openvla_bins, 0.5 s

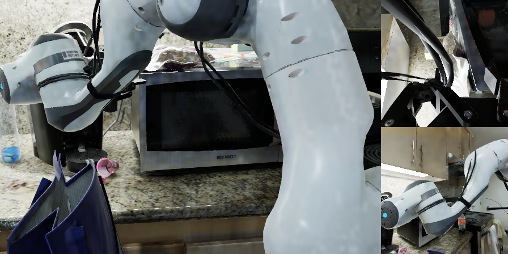R -112 -143 1166, 70 -20 68, -8 93 35, 66. Camera 536, 1 -95 -31

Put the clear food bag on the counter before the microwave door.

139 125 139 128 128 130 192
